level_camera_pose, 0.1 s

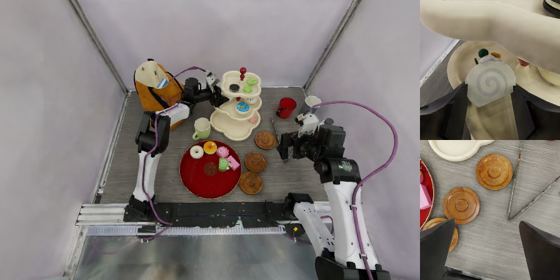R 297 633 335, -21 61 77, 97 0 26, 82. L 59 685 656, 92 8 38, 38 -1 -92, 53. Camera 854, -2 87 50, 100 2 0
R574658334479561577597500526082 L515671414592508538538499408053

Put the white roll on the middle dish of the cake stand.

R574658334479561577597500526083 L515670413593507536536499407042
